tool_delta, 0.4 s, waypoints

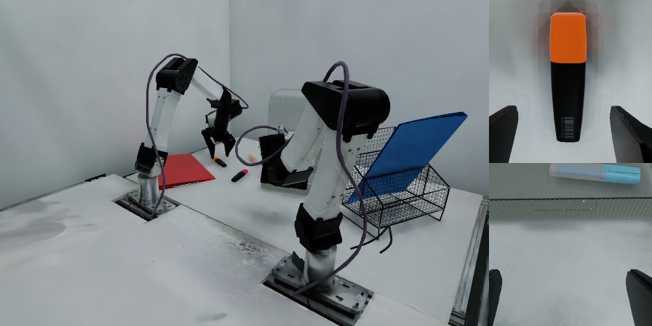R 133 404 896, 35 28 90, 93 0 -36, 83. L -106 470 1297, -22 92 33, 86 2 51, 61. Camera 516, 0 37 93, 100 0 0

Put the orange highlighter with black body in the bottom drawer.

R500500500500500500501 L492499520500500499501
